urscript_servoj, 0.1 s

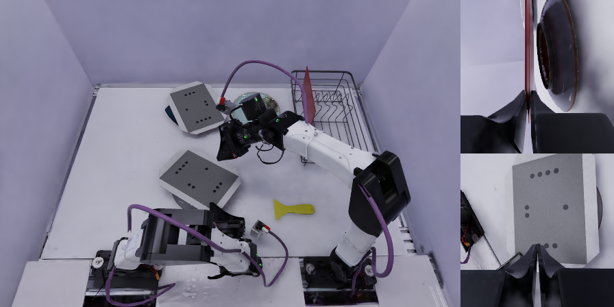R joints 39 101 82 -28 -30 9, 283 48 171, 13 75 -65, 71 -52 -47, 0. L joints -91 123 61 -59 -78 -32, 162 63 63, 98 10 -17, -17 -1 -99, 3. Camera -129 14 855, 52 1 -85, 3 -100 1
servoj([0.6836, 1.7674, 1.4256, -0.4912, -0.5224, 0.1616]) # right
rq_move(255) # right
servoj([-1.5888, 2.1542, 1.0677, -1.0313, -1.3642, -0.5501]) # left
rq_move(247) # left

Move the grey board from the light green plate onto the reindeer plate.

servoj([-1.5888, 2.1542, 1.0685, -1.0313, -1.3642, -0.5501]) # left
rq_move(255) # left
